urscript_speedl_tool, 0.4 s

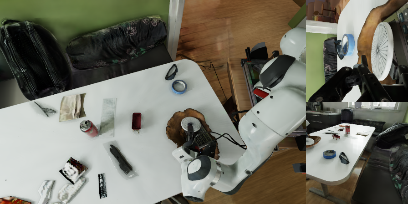R 192 807 260, 14 39 91, 11 91 -41, 37. Camera 878, 0 89 45, 100 0 0

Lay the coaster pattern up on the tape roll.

speedl(in_tool([0.000, 0.000, 0.000, 0.00, 0.01, 0.01]), a=5)
rq_move(159)
